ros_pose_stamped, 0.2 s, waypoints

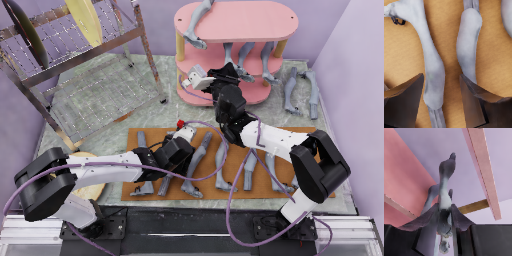R 439 -110 286, 99 8 8, -4 -43 90, 18. L 214 40 68, 63 -32 -71, -45 -89 0, 53. Camera -184 19 944, 52 -2 -86, 0 -100 3
right_pose: {position: {x: 0.4394, y: -0.1103, z: 0.2857}, orientation: {x: 0.556, y: 0.386, z: 0.637, w: 0.369}}
right_gripper: {position: 0.0183}
left_pose: {position: {x: 0.2145, y: 0.0398, z: 0.0677}, orientation: {x: 0.900, y: -0.214, z: 0.368, w: 0.088}}
left_gripper: {position: 0.0534}

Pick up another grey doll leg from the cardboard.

right_pose: {position: {x: 0.4483, y: -0.1117, z: 0.2697}, orientation: {x: 0.586, y: 0.374, z: 0.609, w: 0.380}}
right_gripper: {position: 0.0000}
left_pose: {position: {x: 0.2307, y: 0.0503, z: 0.0689}, orientation: {x: 0.899, y: -0.145, z: 0.407, w: 0.064}}
left_gripper: {position: 0.0537}
